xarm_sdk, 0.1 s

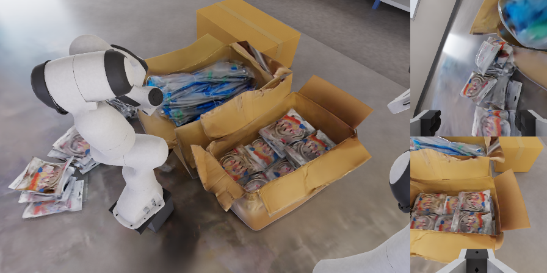R 618 -305 614, 17 44 -88, 93 -37 0, 0. L 267 669 417, 16 81 -56, 23 -58 -78, 75. Camera -297 -109 1257, 52 34 -78, 54 -84 0
right.set_servo_cartesian([618.2, -304.8, 614.3, -179.8, -28.1, 68.3])
right.set_gripper_position(0)
left.set_servo_cartesian([266.7, 669.4, 417.3, -125.7, -16.4, 0.0])
left.set_gripper_position(819)

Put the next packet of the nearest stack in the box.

right.set_servo_cartesian([618.2, -304.7, 614.3, -179.8, -28.0, 68.2])
left.set_servo_cartesian([216.4, 704.3, 381.2, -125.0, -12.0, 9.5])
left.set_gripper_position(850)
